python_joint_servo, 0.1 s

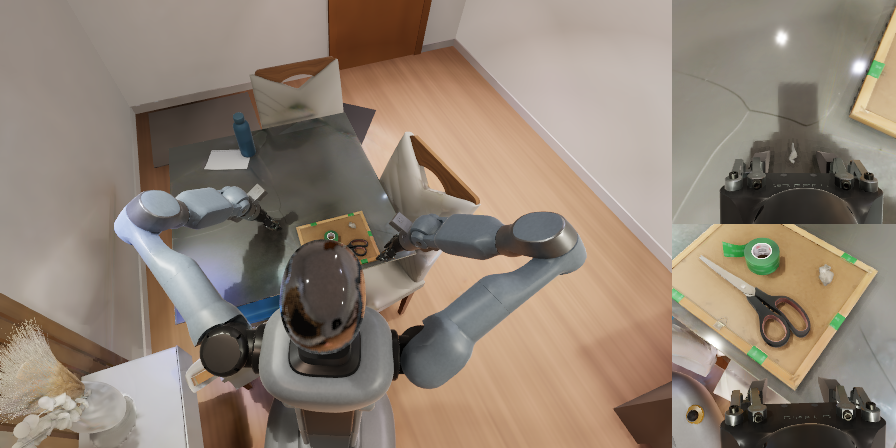R joints 71 44 -128 114 93 -20 -8, 440 -167 58, 23 36 -91, 84 -54 0, 56. L joints 123 50 -54 -86 -101 20 17, 577 245 11, 30 -29 -91, -70 -72 0, 52. Camera -192 -31 1198, 55 3 -83, 4 -100 0
right.servo_j([1.234, 0.774, -2.239, 1.987, 1.628, -0.352, -0.148])
right.gripper.move(0.056)
left.servo_j([2.143, 0.877, -0.951, -1.501, -1.761, 0.342, 0.291])
left.gripper.move(0.052)

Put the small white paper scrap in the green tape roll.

left.servo_j([2.142, 0.875, -0.948, -1.501, -1.760, 0.340, 0.293])
left.gripper.move(0.040)
